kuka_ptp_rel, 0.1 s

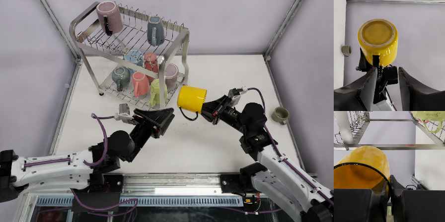R joints 21 47 21 21 -28 87, 235 -99 252, 66 75 -6, -2 -6 -100, 4. L joints -73 53 29 28 -40 -89, 174 7 308, 83 -55 6, -4 4 100, 35. Camera -126 2 848, 50 2 -87, 0 -100 -2

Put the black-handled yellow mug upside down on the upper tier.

R: PTP_REL {A1 -0.14, A2 -0.01, A3 -0.05, A4 -0.01, A5 -0.12, A6 -0.03}
R: GRIP(0.0)
L: PTP_REL {A1 -0.04, A2 -0.01, A3 0.07, A4 -0.06, A5 -0.04, A6 0.00}
L: GRIP(35.7)
